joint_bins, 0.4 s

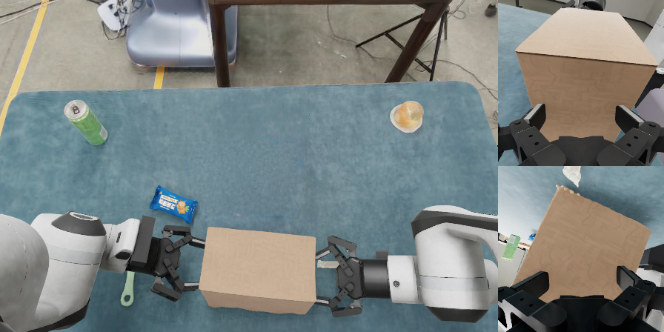R joints -22 9 10 -160 77 114 -51, 310 -112 97, 6 91 -41, -96 -6 -28, 85. L joints 0 15 11 -150 -67 107 106, 333 124 96, -12 -90 -43, -98 2 22, 85. Camera 230 30 864, 40 -1 -91, 0 -100 1

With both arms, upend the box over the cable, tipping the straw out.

126 130 126 121 136 127 97 255 128 123 128 117 119 135 153 255
